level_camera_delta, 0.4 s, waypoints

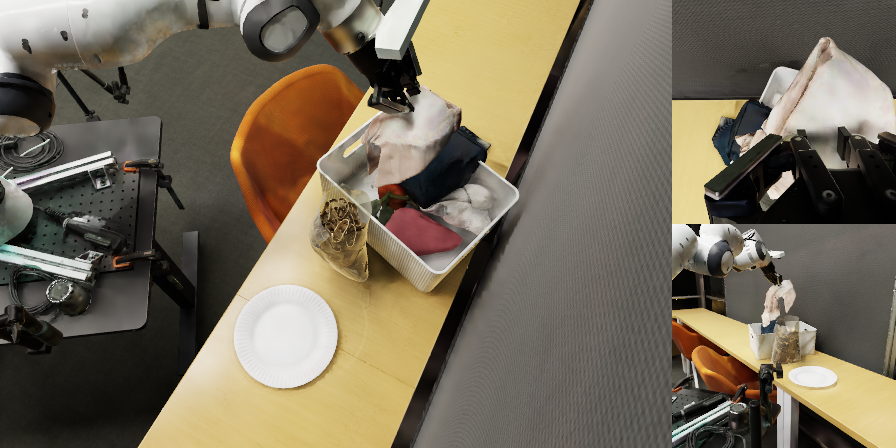R 141 645 557, 62 76 -19, -40 11 -91, 30. Camera 1059, 0 89 45, 100 0 0

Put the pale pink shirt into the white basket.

R503564498500500498470
